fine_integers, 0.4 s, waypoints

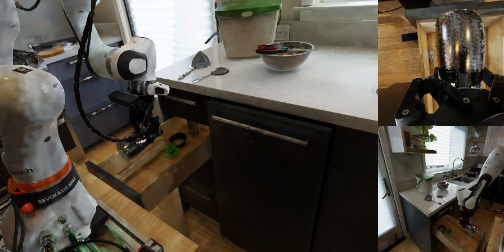R 338 105 -123, -27 0 -96, 6 100 -1, 80. Camera -87 -564 360, 61 61 -51, 65 -75 -13
33823,10509,-12289,-906,-28679,68,8047

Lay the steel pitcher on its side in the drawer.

32152,10960,-22075,-194,-28268,-9,4064
